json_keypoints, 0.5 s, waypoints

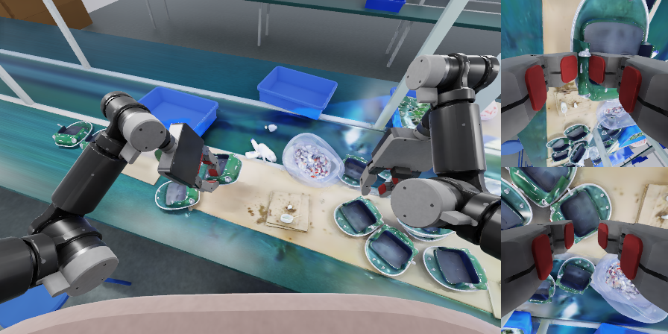R 451 -420 190, 1 0 -100, 17 98 0, 42. L 515 113 173, 24 -30 -92, 94 -17 30, 14. Base. Camera 77 1 808, 61 -2 -79, -1 -100 1
{"right": {"points": [450.4, -420.6, 310.3, 445.8, -451.1, 190.2, 456.6, -389.8, 190.4]}, "left": {"points": [485.7, 148.8, 283.9, 530.5, 110.1, 178.2, 499.0, 115.9, 168.1]}, "base": [0.0, 0.0, 0.000]}

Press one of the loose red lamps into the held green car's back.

{"right": {"points": [450.1, -420.0, 310.1, 446.6, -450.8, 190.1, 456.4, -389.6, 190.1]}, "left": {"points": [485.6, 148.8, 283.8, 530.1, 110.2, 178.0, 499.2, 115.8, 168.1]}, "base": [23.5, 2.7, 0.045]}
